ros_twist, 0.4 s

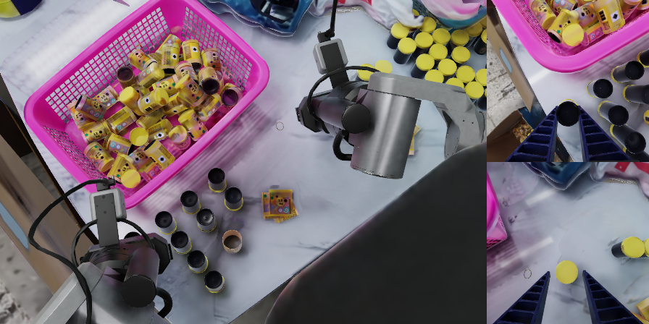R 381 -309 57, 54 -20 -81, -35 -94 0, 47. L 375 81 58, 46 -22 -86, -43 -90 0, 28. Camera 143 43 899, 26 -20 -94, -61 -79 0

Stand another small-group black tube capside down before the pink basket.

right_twist: {linear: {x: 0.011, y: -0.006, z: -0.048}, angular: {x: 0.00, y: 0.01, z: 0.00}}
right_gripper: {position: 0.045}
left_twist: {linear: {x: 0.002, y: -0.001, z: -0.042}, angular: {x: 0.00, y: 0.00, z: 0.00}}
left_gripper: {position: 0.020}
